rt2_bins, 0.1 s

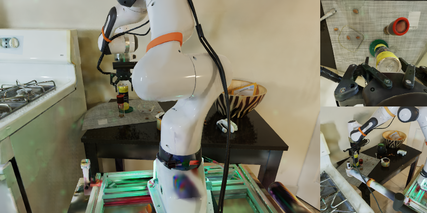R 646 199 119, -1 0 -100, -16 99 0, 84. Camera -504 107 501, 92 -9 -38, -9 -100 1

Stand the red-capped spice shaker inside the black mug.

0 127 128 139 128 128 128 1
